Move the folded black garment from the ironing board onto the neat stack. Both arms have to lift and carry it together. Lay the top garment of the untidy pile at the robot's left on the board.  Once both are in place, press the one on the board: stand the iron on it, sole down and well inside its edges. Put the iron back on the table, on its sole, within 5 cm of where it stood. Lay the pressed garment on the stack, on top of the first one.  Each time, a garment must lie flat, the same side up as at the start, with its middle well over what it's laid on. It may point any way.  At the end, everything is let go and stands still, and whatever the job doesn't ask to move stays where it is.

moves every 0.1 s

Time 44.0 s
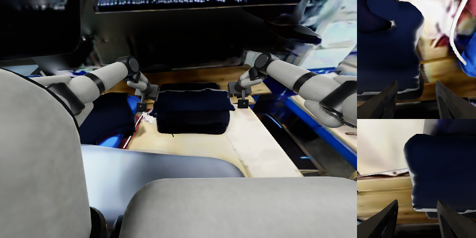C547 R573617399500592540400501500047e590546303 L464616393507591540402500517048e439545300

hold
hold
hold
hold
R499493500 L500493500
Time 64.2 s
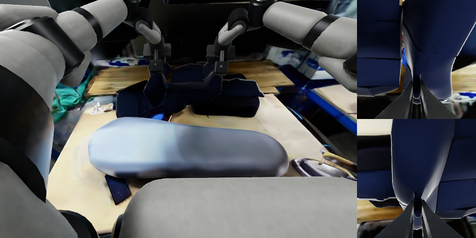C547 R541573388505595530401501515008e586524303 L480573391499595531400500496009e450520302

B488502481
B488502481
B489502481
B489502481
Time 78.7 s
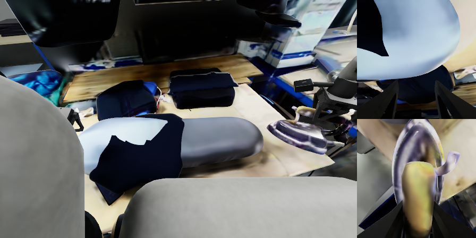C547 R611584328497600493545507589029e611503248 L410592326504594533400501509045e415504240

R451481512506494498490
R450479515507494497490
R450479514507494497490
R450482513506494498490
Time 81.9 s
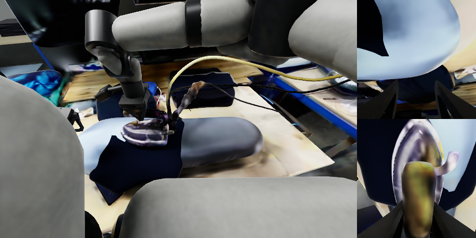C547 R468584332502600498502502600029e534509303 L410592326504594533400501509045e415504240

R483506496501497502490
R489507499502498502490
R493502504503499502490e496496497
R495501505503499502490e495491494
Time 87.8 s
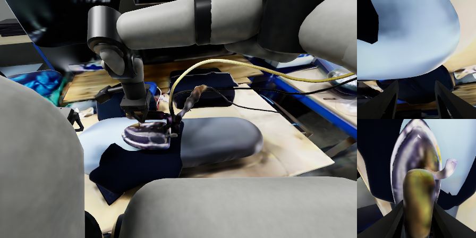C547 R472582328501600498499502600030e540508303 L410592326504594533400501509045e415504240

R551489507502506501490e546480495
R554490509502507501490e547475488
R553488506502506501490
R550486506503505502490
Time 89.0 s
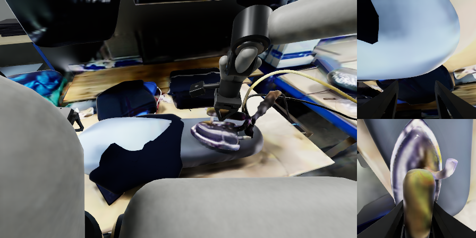C547 R538583330501600498520502598030e587494280 L410592326504594533400501509045e415504240

R551485506503505501490
R551485506503506501490
R550485506503505501490
R551485507504505501490
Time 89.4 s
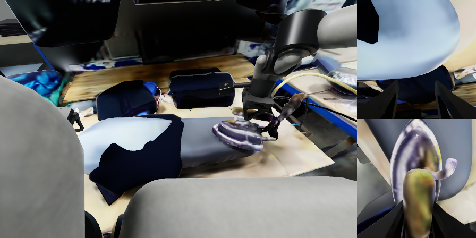C547 R559583330500600497527503596030e596493267 L410592326504594533400501509045e415504240

R552484508504506500490
R553484509504506500490
R553484509504505501490
R552484508504505501490
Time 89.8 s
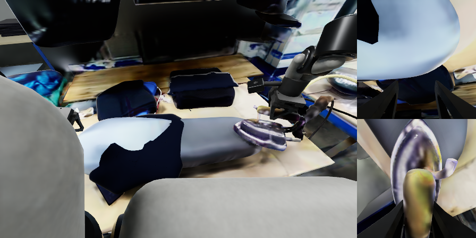C547 R581583331500600498533502594030e601494257 L410592326504594533400501509045e415504240

R553484508504506500490
R553484509504505500490
R553483509504505500490
R553485508503505500490
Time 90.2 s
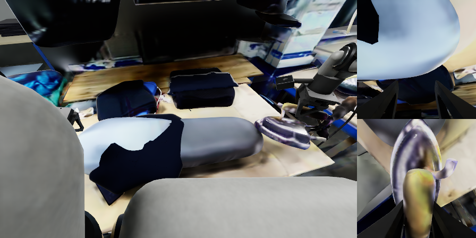C547 R602582332500600500540500592030e603496251 L410592326504594533400501509045e415504240

R553487506503505500490
R551489506503505500490
R550489507503505500490
R538499509503504500490
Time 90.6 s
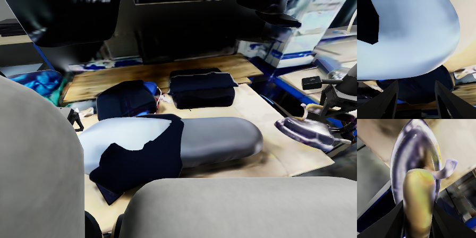C547 R621583332500600499545501589030e605498251 L410592326504594533400501509045e415504240

R526509510503503500490
R508527511503501501490
R499536512503500501490
R493538514503499501490
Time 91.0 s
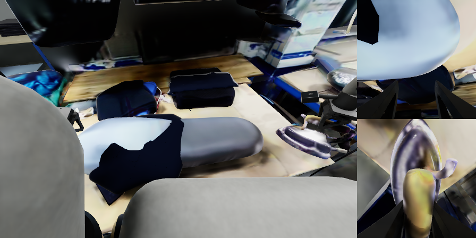C547 R629599332501600499549501587030e607503257 L410592326504594533400501509045e415504240

R492536514503499501490
R496526513503500500490
R499517514504500500490
R500506514505500500490
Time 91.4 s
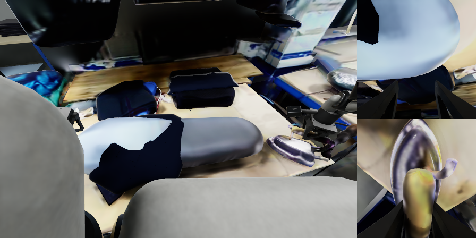C547 R627615332500600498547502588030e608509265 L410592326504594533400501509045e415504240

R500502515505500500490
R499498514504501500490
R501499511503501500490
R499498508
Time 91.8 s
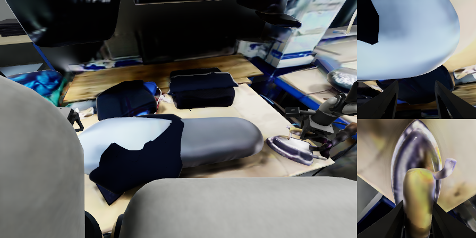C547 R627616334500600500548499588030e608510266 L410592326504594533400501509045e415504240

R499499507
R499499506
R499497506
R499497506
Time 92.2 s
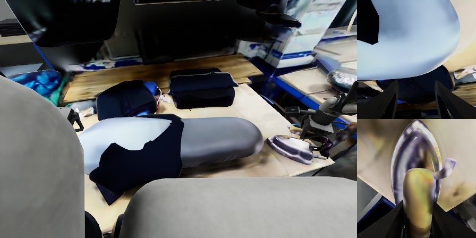C547 R627616334500600501548499588030e608511266 L410592326504594533400501509045e415504240

R498497506
R499497505
R499497505
R498497505
R498497505
R498498505502500500530
R498498505502500500530
R498498504501500501526
R497500500499500501507
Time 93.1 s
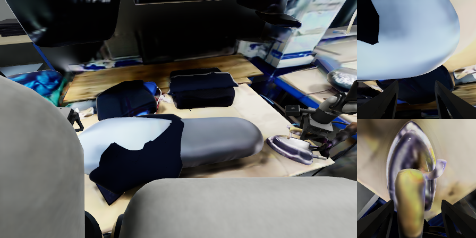C547 R628616336501600503548496588058e608510266 L410592326504594533400501509045e415504240

R497500499
R496500499
R499500498
R500492498
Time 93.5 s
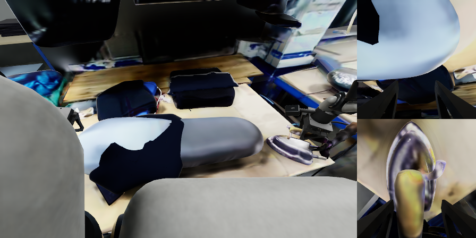C547 R628616336501600503548497588058e608510266 L410592326504594533400501509045e415504240

R499485499
R501469500 L507502498
R504458497 L514506496
R508455496501501499490 L527512492500499500500
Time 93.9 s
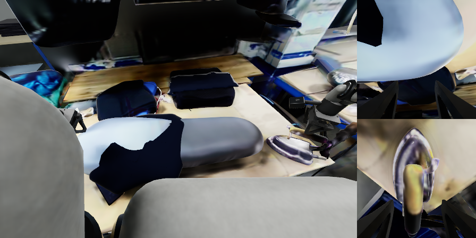C547 R626604336500600502547498588056e607506262 L413593325503594533400500509045e415504239

R508457495501501499490 L535516489
R506471494500501500492 L529512490
R505480496 L519507494501499501500
R504491497 L507502498
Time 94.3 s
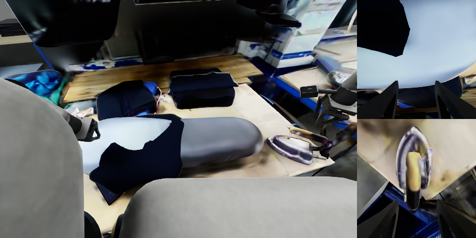C547 R628594335500600503547498588046e607502257 L423598322502594534400499508045e416504238

R503496497 L503500498
R502498497
R503499497
R503499497
R503499497
R502499498
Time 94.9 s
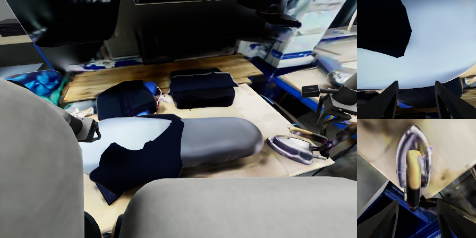C547 R628593335500600503548498588046e607502256 L424598322502594534400499507045e416504238

hold
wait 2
R494501502499497499500e499499502
R476506507497490497500e497499510
R450511513493479494500e494500520
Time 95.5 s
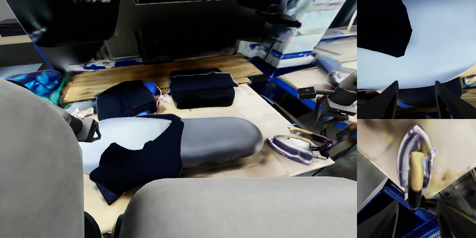C547 R624595335504600500540499591046e606502258 L424598322502594534400499507045e416504237

R421516519491468492500e490500531
R400517520491460491500e486501539
R388519512492455489500e481503543
R379517502495451489500e477504545
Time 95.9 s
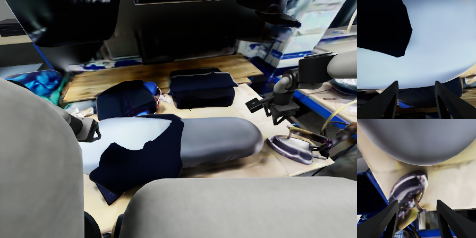C547 R585601341522598496485507599046e600502272 L424598322502594534400499507045e416504237

R371514490498448491500e473505545
R369508477501448493500e469507543
R374502464504450496500e467508540
R384497453505454500500e467508534
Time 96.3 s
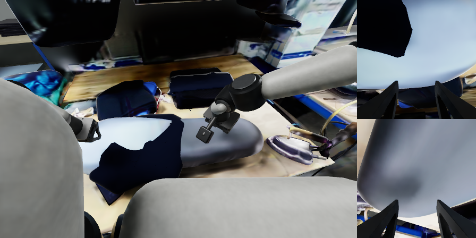C547 R535602331527594519424508565046e588505287 L424598322502594534400499507045e416504237

R400492447504460503500e469508529
R418489448504467505500e472507523
R440490456503475505500e478505517
R465494471501485503500e486504510
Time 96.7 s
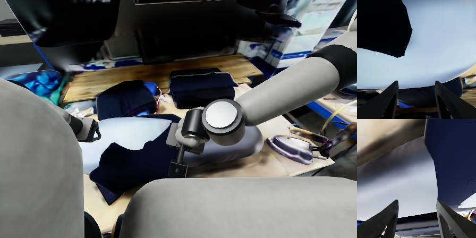C547 R506599312511594532404501527046e579507295 L424598322502594534400499507045e416504237

R485497488500494501500e494502505
R495499498
R497500499
R497500499
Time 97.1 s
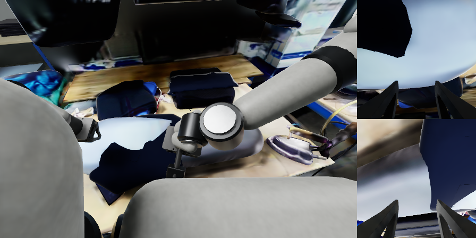C547 R504598310510594533403501525046e578507296 L424598322502594534400499507045e416504237

R497500499
R497500499
R498499500
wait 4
R500501500 L500501500
R499503499 L500503500
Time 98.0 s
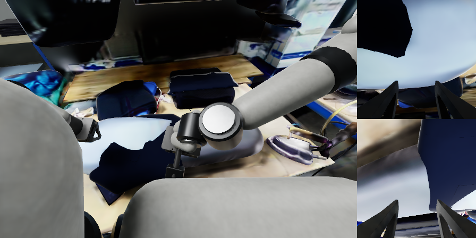C547 R504599310509594533403501525046e577508296 L424598322502594534400499507045e416504237

R499505499 L500505500
R500505499 L500505500
R501505499 L500506499
R500504500e495495500 L500506499
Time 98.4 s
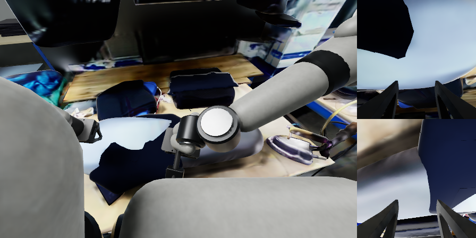C547 R504600310509594532403501525046e576508297 L424599322502594535400500507045e416504238

R499505500e494495500 L500507499
R500504500 L500506500
R500503500 L499507499
R500504500 L499506500
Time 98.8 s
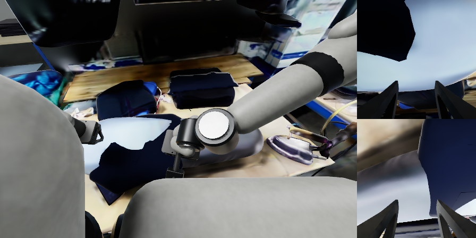C547 R504602310510594532403502525046e575508298 L425601322503594535400500507045e415505239

R499504500 L498507499
R499505500 L499506500
R499505500 L498506499
R499505499e495496500 L499506500
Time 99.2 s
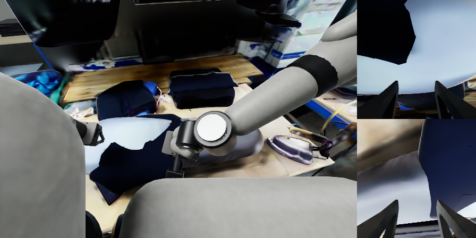C547 R503604310510594532403501525046e574509298 L425603322503594535400500507045e415505239

R499504499e494495499 L498507500
R500504499 L499507499
R499503501 L498507499
R500504500500499501500 L499506499
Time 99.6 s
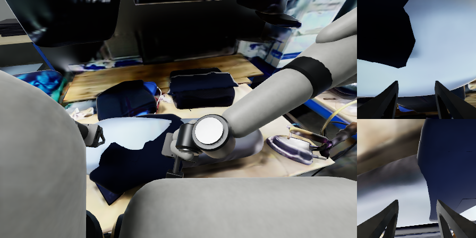C547 R503606310509594532403501525046e572509299 L425605322503594535400500507045e415506240

R499504500 L499506500
R500505500 L499506499
R500505499 L498506500
R499505499 L498507499
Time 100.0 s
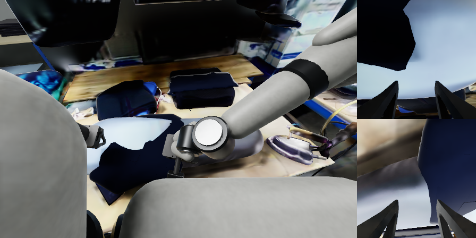C547 R504608310509594532403501524046e571509299 L425607322503594535400500507045e415506241

R499505500e494497501 L498507500
R499505500e493497501 L499507499
R500504499 L498506500
R500503501 L499506499
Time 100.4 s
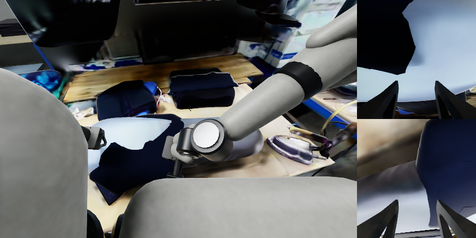C547 R503610310509594532403501524046e570510300 L425608322503594535400500507045e414507242

R500504500 L498507500
R500504500 L499507499
R500504500 L499506499
R500505500 L499506499
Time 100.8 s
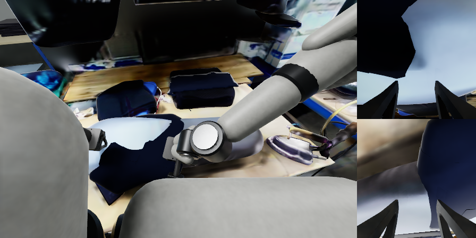C547 R503611310509594532403501524046e569510300 L425610321503594535400500507045e414507243

R499505499 L498507500
R499505500 L498507500
R500505500 L499507499
R500505500 L499506499
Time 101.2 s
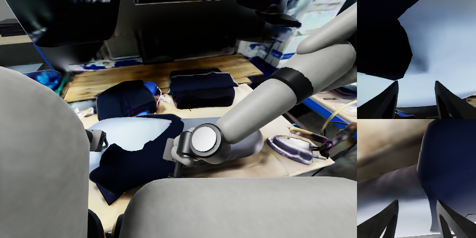C547 R503613310509594532403501524046e568512301 L425612322503594535400500507045e414508244

R499505500 L499507499
R499504500 L498506499
R500500500 L500500500
R500500500 L500500500
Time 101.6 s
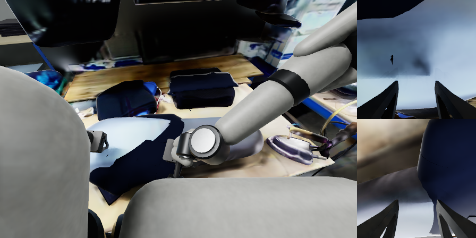C547 R503614310509594532403501524046e568512302 L425613322502594535400500507045e414509244

hold
hold
R500500500500500500460 L500500500500500500460
R500500500500500500460 L500500500500500500460
